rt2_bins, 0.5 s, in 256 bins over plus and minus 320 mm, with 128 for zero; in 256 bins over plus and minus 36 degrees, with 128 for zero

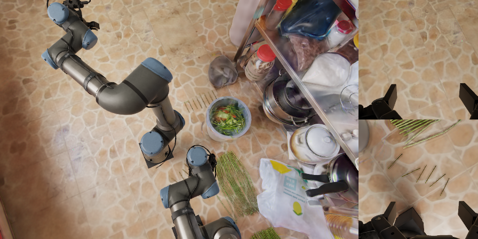R 151 85 296, 0 1 -100, -55 -84 -1, 88. L -77 930 490, 17 47 -87, 94 -33 0, 87. Camera 43 9 1406, 12 28 -95, 91 -41 0

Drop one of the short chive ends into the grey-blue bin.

0 127 130 123 128 128 124 0 128 128 128 128 128 128 1
